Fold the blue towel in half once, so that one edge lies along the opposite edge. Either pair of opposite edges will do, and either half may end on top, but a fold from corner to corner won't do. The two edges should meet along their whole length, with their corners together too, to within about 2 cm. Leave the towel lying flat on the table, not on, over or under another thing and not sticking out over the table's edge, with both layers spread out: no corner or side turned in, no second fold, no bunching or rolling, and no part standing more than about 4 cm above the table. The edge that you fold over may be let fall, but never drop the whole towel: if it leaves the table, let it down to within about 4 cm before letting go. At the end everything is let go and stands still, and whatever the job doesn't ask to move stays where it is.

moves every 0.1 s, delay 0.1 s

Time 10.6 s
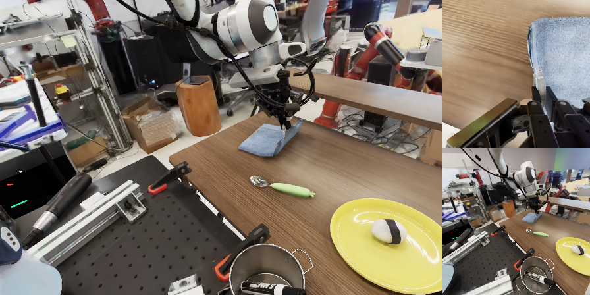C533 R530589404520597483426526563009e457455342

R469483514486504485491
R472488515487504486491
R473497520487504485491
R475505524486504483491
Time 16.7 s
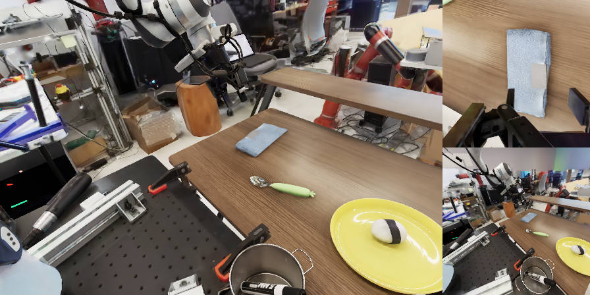C533 R500577423531590470433543561060e438452352

R502502501
R502502501
R502502501
R502502501
R502502501
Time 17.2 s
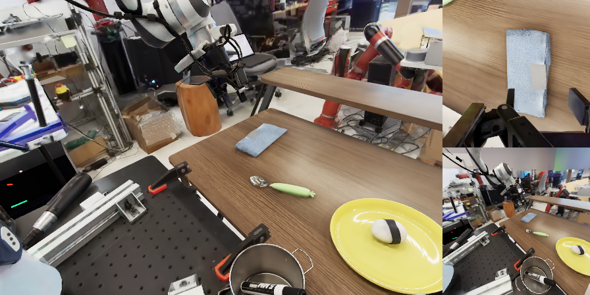C533 R500577423532590470434544561060e438452352

R501502501
R501502501
R501502502
R501501502
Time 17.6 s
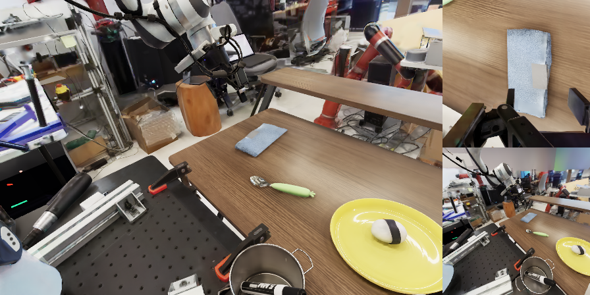C533 R500578423532590470434544561060e438452352

R501500502
R501500502
R501499502
R501499502
R501499502
R501499502
hold
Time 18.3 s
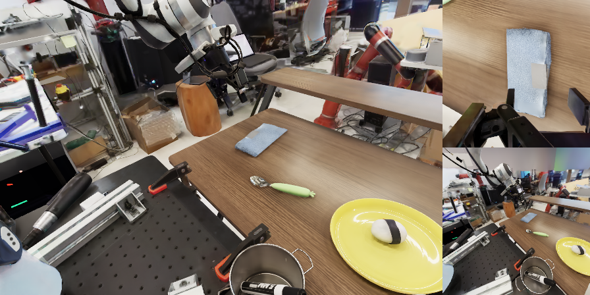C533 R500578423532590470434544561060e438452352

hold
hold
hold
hold
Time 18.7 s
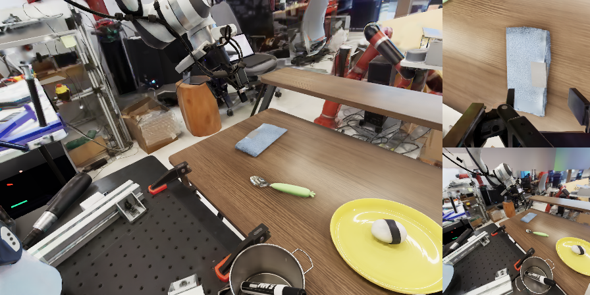C533 R501578424532590470434544561060e439452352

hold
hold
hold
hold
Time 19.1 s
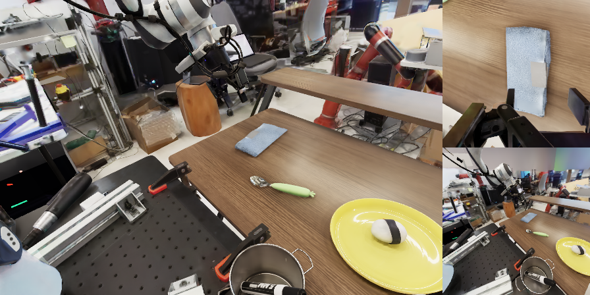C533 R501578424532590470434544561060e439452352

done
